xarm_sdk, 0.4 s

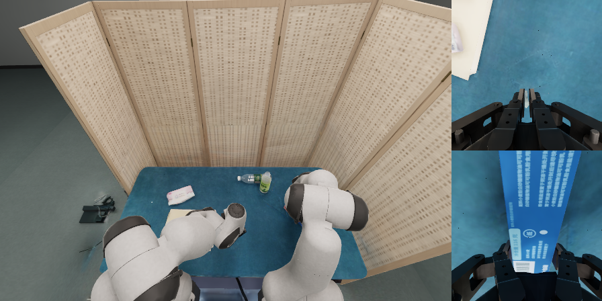R 461 -383 36, 31 26 -91, -63 78 1, 47. L 248 -19 106, 2 3 -100, 32 -95 -2, 7. Camera -101 -14 1144, 68 5 -73, 5 -100 -2
right.set_servo_cartesian([461.0, -382.6, 35.5, 179.5, 24.1, -141.0])
right.set_gripper_position(467)
left.set_servo_cartesian([248.5, -18.9, 106.0, -178.9, -1.3, 18.4])
left.set_gripper_position(65)

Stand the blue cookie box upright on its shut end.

right.set_servo_cartesian([463.3, -380.2, 52.3, 180.1, 24.6, -140.9])
right.set_gripper_position(46)
left.set_servo_cartesian([296.3, 0.7, 143.8, -179.8, -0.7, 12.1])
left.set_gripper_position(0)
